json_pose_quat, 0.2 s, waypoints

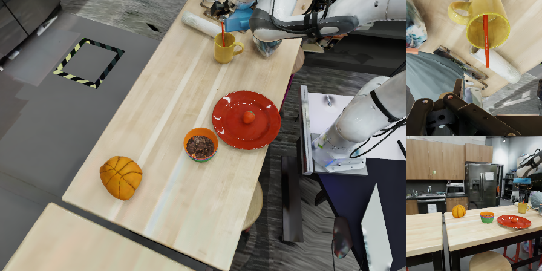R 451 -325 241, 15 -49 -86, 97 26 2, 88. Camera 481 494 904, 4 -45 -89, -100 -7 -1
{"arm": {"position": [0.451, -0.325, 0.241], "rotation": [0.214, 0.590, 0.763, -0.154], "gripper": 0.088}}

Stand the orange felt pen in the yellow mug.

{"arm": {"position": [0.452, -0.322, 0.244], "rotation": [0.188, 0.587, 0.775, -0.142]}}
